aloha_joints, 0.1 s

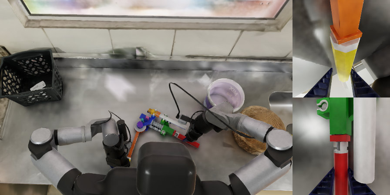R joints -88 -80 95 -110 60 -54 64, 287 -177 27, -16 43 -89, 84 -41 -35, 26. L joints -57 65 -66 -129 102 81 41, 98 139 19, -53 -17 -83, -29 -88 37, 35. Camera 7 32 1181, 40 0 -92, 3 -100 1
[-0.988, 1.141, -1.149, -2.248, 1.780, 1.422, 0.722, 0.34, -1.529, -1.390, 1.662, -1.922, 1.051, -0.947, 1.112, 0.25]

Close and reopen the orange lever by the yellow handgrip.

[-0.988, 1.143, -1.147, -2.257, 1.782, 1.421, 0.718, 0.35, -1.529, -1.390, 1.662, -1.922, 1.051, -0.947, 1.112, 0.00]
